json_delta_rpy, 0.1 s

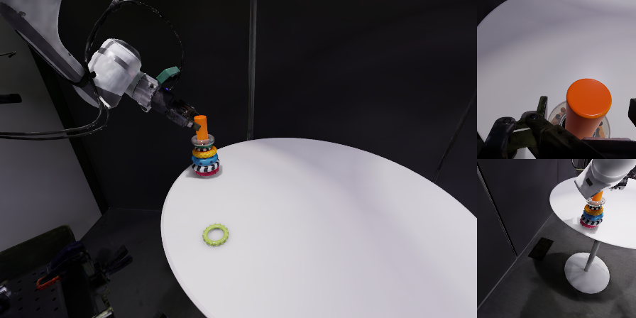R 631 161 194, 61 -55 -57, -67 -74 0, 86. Camera 252 -417 428, 60 64 -48, 72 -69 -2

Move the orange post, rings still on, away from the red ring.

{"arm": {"position": {"x": -0.2, "y": 0.0, "z": 0.5}, "rotation": {"roll": 0.2, "pitch": -0.1, "yaw": 0.0}, "grip": 0.51}}
